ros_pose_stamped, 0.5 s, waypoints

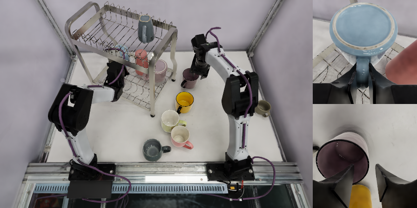R 478 -204 96, 40 -15 -90, -36 -93 -1, 39. L 522 206 143, 98 12 -16, 13 -99 9, 15. Camera -126 2 848, 50 2 -87, 0 -100 -2
right_pose: {position: {x: 0.4783, y: -0.2044, z: 0.0960}, orientation: {x: 0.960, y: -0.177, z: 0.216, w: 0.037}}
right_gripper: {position: 0.0394}
left_pose: {position: {x: 0.5216, y: 0.2060, z: 0.1432}, orientation: {x: -0.757, y: -0.082, z: -0.648, w: 0.008}}
left_gripper: {position: 0.0154}

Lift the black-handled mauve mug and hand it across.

right_pose: {position: {x: 0.4804, y: -0.2072, z: 0.0785}, orientation: {x: 0.961, y: -0.177, z: 0.207, w: 0.043}}
right_gripper: {position: 0.0402}
left_pose: {position: {x: 0.5470, y: 0.1893, z: 0.1237}, orientation: {x: -0.789, y: -0.068, z: -0.609, w: 0.048}}
left_gripper: {position: 0.0000}
